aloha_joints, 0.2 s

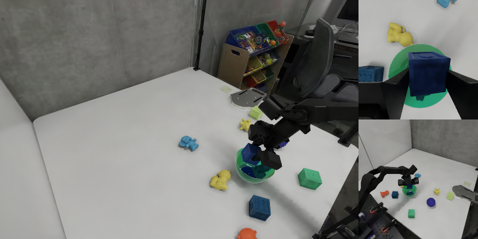R joints -6 138 106 -41 -11 -44, 522 -22 131, 29 17 -94, 63 -78 6, 47. Camera 397 470 644, 57 -51 -65, -65 -76 3
[-0.106, 2.414, 1.847, -0.721, -0.194, -0.766, 0.54]

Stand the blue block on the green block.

[-0.107, 2.319, 1.838, -0.770, -0.197, -0.814, 0.41]
